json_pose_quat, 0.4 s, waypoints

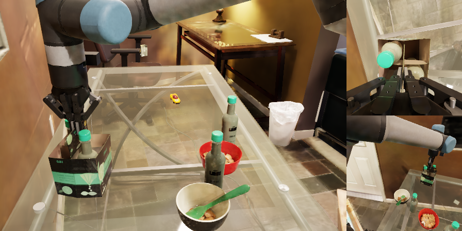R 717 -32 174, 1 0 -100, -95 -30 -1, 3. Camera 295 433 497, 33 -83 -45, -93 -37 0
{"arm": {"position": [0.717, -0.032, 0.174], "rotation": [0.004, -0.806, 0.592, -0.006], "gripper": 0.003}}

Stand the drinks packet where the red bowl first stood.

{"arm": {"position": [0.714, -0.031, 0.165], "rotation": [0.000, -0.806, 0.592, 0.000], "gripper": 0.021}}
